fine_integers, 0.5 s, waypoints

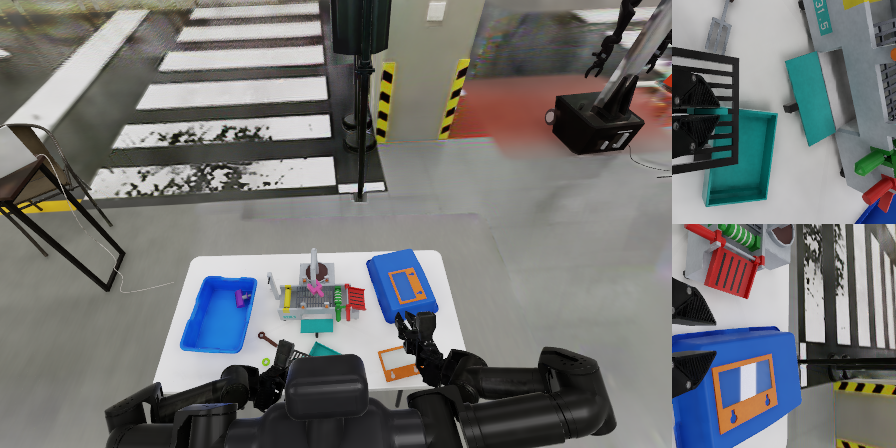R 377 -264 237, 83 10 -54, 8 -100 -6, 22. L 287 100 89, 53 -29 -80, -40 -91 8, 6. Camera -77 -35 1304, 64 -1 -77, -5 -100 -2
37728,-26425,23655,-26815,-619,-14559,2181,28694,9967,8898,27526,-5363,8919,594

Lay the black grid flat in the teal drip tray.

37723,-26413,23647,-26810,-613,-14577,2173,29895,2970,9797,27241,-5951,8345,0
